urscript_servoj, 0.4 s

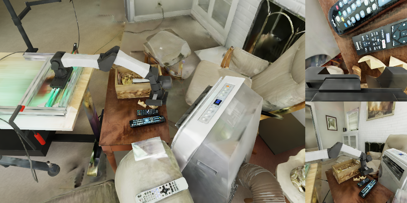R joints -5 179 151 -51 0 97, 579 -4 18, 18 -2 -98, -96 20 -18, 61. Camera 543 -869 943, -1 67 -74, 100 2 0
servoj([-0.0795, 3.1213, 2.6284, -0.8969, 0.0072, 1.6940])
rq_move(44)

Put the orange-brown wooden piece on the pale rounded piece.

servoj([-0.0850, 3.1238, 2.6373, -0.8981, 0.0096, 1.6887])
rq_move(45)
